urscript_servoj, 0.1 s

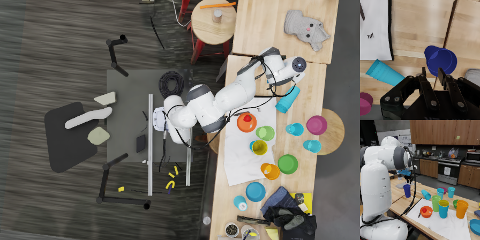R joints 13 11 12 -108 2 122 24, 553 274 207, 0 10 -100, 0 100 10, 32. Camera 54 -4 2015, -2 0 -100, 100 0 -2
servoj([0.2298, 0.1859, 0.2170, -1.8868, 0.0280, 2.1327, 0.4200])
rq_move(162)

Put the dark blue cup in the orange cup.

servoj([0.2300, 0.2118, 0.2159, -1.9004, 0.0230, 2.1693, 0.4191])
